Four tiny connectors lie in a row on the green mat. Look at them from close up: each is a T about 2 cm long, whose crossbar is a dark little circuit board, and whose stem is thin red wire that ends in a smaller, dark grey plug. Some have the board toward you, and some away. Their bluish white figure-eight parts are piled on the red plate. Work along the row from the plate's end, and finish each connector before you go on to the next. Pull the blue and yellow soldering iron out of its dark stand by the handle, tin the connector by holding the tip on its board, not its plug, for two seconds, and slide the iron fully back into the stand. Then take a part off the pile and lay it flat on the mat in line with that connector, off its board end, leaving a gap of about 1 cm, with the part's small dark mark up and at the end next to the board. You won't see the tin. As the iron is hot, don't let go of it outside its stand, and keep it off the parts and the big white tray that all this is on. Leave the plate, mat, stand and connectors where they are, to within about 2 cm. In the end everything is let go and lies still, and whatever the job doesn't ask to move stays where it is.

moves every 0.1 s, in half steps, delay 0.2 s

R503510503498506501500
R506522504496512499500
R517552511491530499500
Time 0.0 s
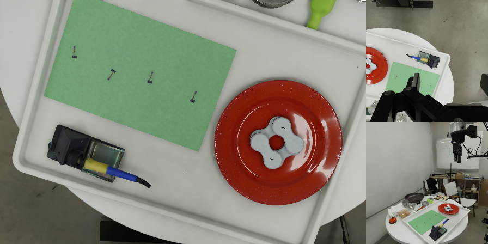C599 R451576174489599494401489502088e485515061

R526578518487544498500
R535610526481562500500
R541632530478574504500
R541644532475584507500
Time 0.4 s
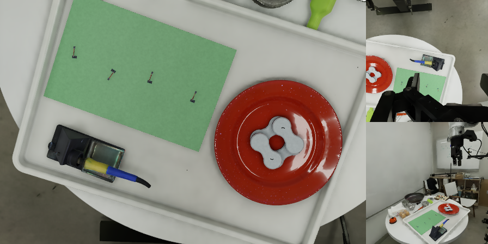C599 R453583174489599491402490516088e484514063

R541648532476588511500
R539648533475588513500
R539646533478590514500
R539644533479590518500
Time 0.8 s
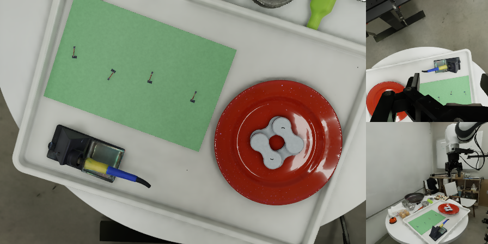C599 R460604179482597485416493553088e484514072

R537642533480590520500
R539642533482590521500
R539642533483590523500
R539644533485590524500
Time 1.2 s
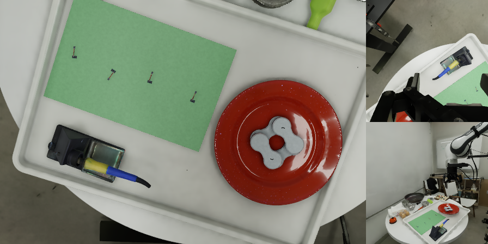C599 R467626183468594486447494585088e486515084

R540644534488590526500
R531640533491582522500
R523634534493574522500
R507624531495558517500
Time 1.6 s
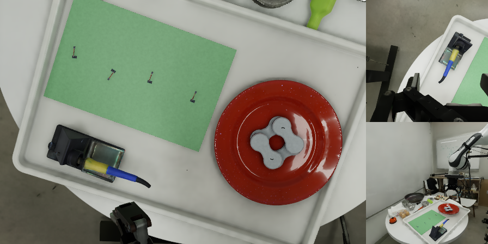C599 R472648188452588498490496599088e489518096

R496616531498546513500
R486604531500534511500
R475594532501524508500
R469582537502516506500
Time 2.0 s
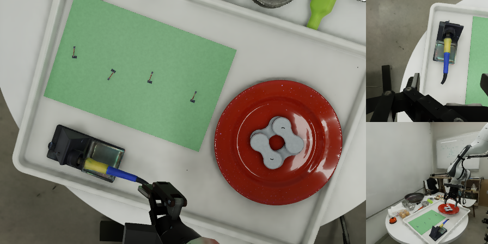C599 R474667191447584511521500598088e491524110

R465574538504512505500
R467564537505508502500
R467558533505504502500
R475544530
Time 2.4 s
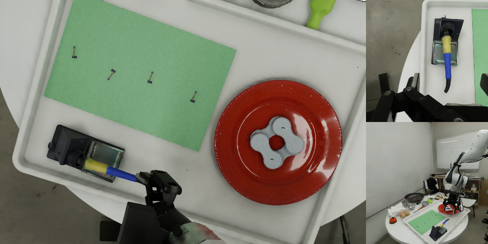C599 R470679193446583515529502596088e491530119

R480532526
R487518524
R493510522
R494504519
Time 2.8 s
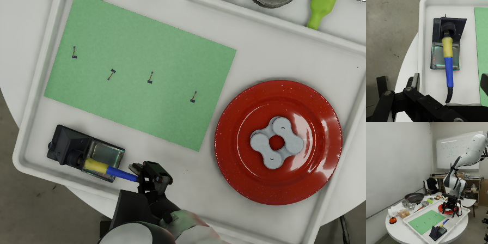C599 R466686194445582515530502596088e491535125

R495502517
R495502517
R495504515
R494504513
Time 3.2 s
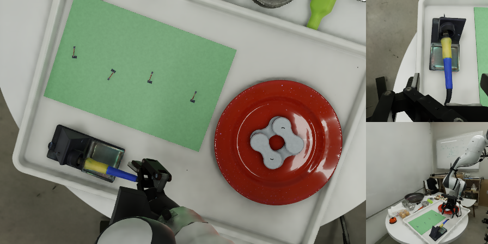C599 R466687195445582516530502595088e491536126

R495506508
R496504506
R498504505
R499502504
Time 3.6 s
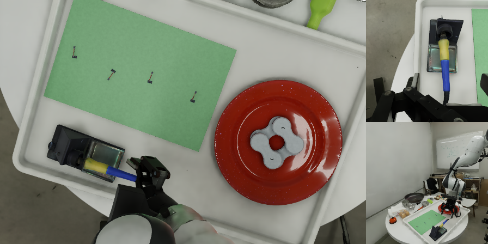C599 R465687197445582517530501595088e491536127

R499502504
hold
hold
hold
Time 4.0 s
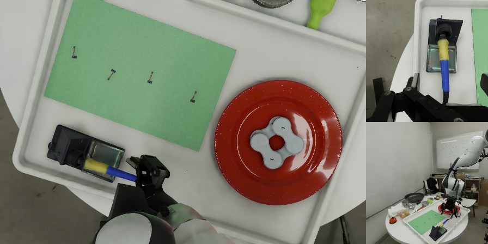C599 R465687197445582517530500595088e491536127

hold
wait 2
R492504501500500500474
R482512504500500500474
R464526511500498500478
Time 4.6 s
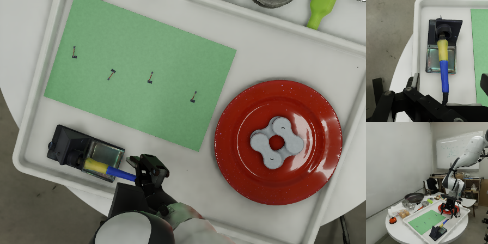C599 R465688197445582517530500595086e491537128

R452536513500498500487
R454536514
R460536512
R469534513500498500500
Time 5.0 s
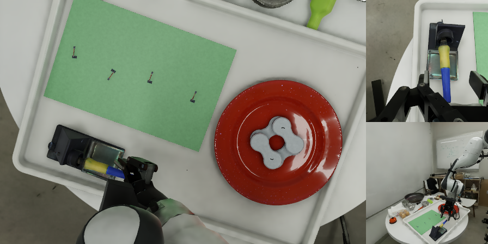C599 R460690198445582517530500595062e490539130

R475528513
R479524514
R485522512
R487520511
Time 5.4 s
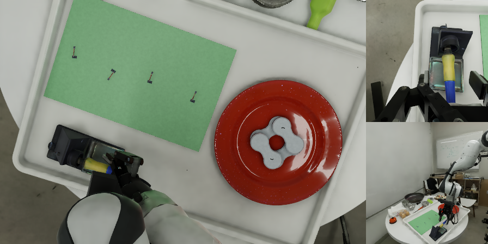C599 R454695199445582516529500596062e488543133

R490518508
R492516507
R494512506
R494508506
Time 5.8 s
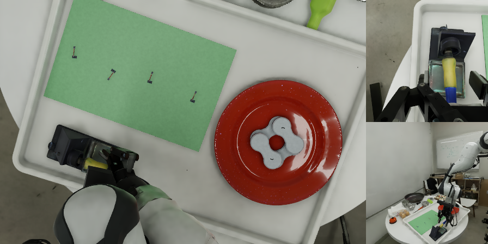C599 R452698200445582516529500596062e488545135

R496506506
R497504503
R497502503
R497502503
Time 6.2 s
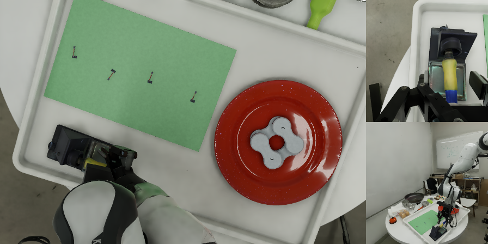C599 R451699201445582516529500596062e487547136

hold
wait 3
R504498501500500500460
R506498500500500500460
R509498497500500500460
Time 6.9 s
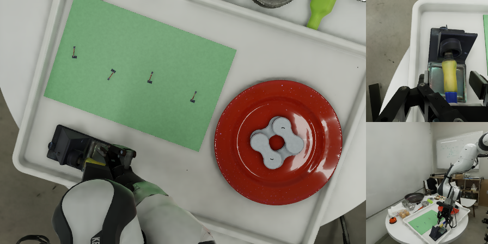C599 R451700201445582517529500596060e487547137

R511498496500500500460
R509498497500500500461
R509498497500500500470
R509498497500500500480
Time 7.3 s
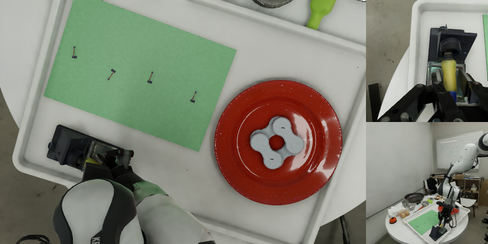C599 R451700201445582517529500596025e487547137

R509498497500500500482
R509498497500500500482
R509498497500500500482
R509498497
R509498497
R508498497
R507498495
R505498496
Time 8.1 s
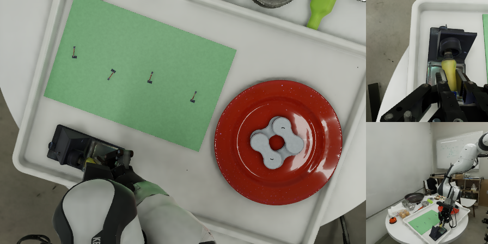C599 R452700201445582517529500596018e487547137

R502498495
R501498496
R500498494
R500498494
R500498494
R500498494
R501496496497498499490
R501496496497498497490
R501496497498498494490
R500494500497500492490
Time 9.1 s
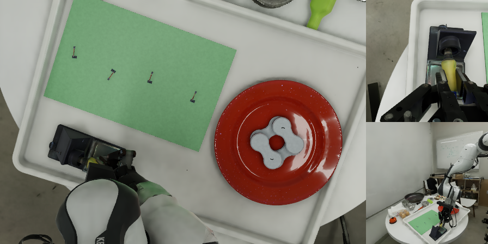C599 R453700201445582517529500596018e488547137

R499494503497500491490
R497492503496502489490
R498492505495502487490
R498492505495502487490
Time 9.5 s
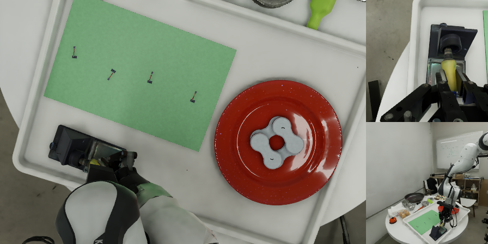C599 R453700200447583516528500596018e487547136

R498494507496502489490
R500494506496502489490
R500496506497502491490
R500496506497502492490
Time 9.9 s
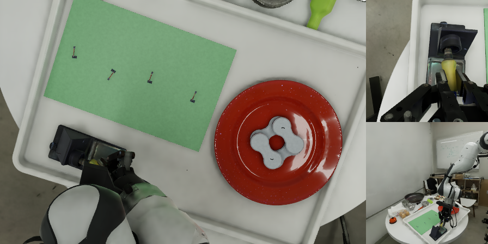C599 R453699200450585515528500596018e485546136

R500498506498502494490
R500498506
R500498506
R500500506
